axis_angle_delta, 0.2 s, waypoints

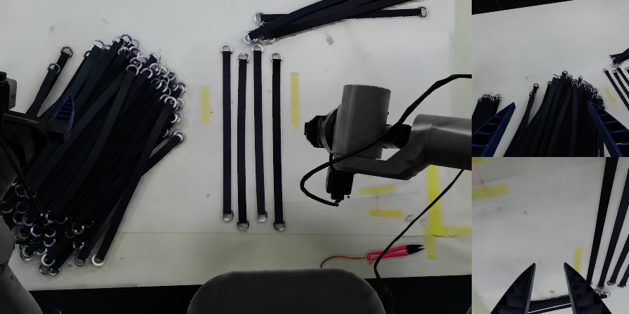R 384 -186 96, 18 -4 -98, 12 99 -2, 39. L 431 321 250, 78 -22 -59, -25 -97 2, 102. Camera 144 8 1172, 18 -1 -98, -4 -100 0

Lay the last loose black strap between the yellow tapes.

done
